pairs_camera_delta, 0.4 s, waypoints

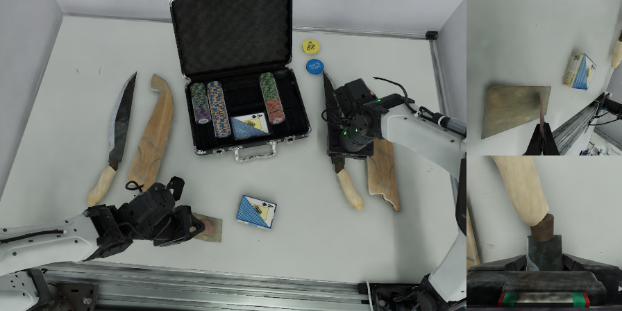R 262 -10 893, -6 28 96, -99 -10 -4, 41. L -78 163 806, 66 19 73, 74 -35 -58, 4. Camera 851, 0 -38 -92

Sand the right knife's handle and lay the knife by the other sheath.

R: position x=+14 y=+17 z=+7 rotation rx=-2.9 ry=+3.9 rz=-0.2 grip=-14 | L: position x=+4 y=-2 z=+1 rotation rx=+0.6 ry=+1.2 rz=+0.6 grip=-4
